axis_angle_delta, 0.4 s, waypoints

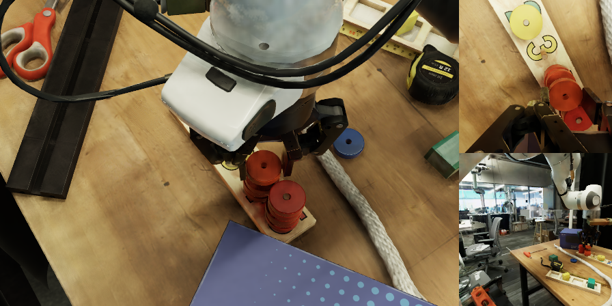R 718 -16 72, -1 2 -100, -81 59 2, 36. Camera 911 149 571, -31 -35 -88, -75 66 0

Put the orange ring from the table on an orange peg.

position: 0.1 -0.3 -0.1; rotation: -0.99 -0.07 0.08 1.4; gripper: 0.0
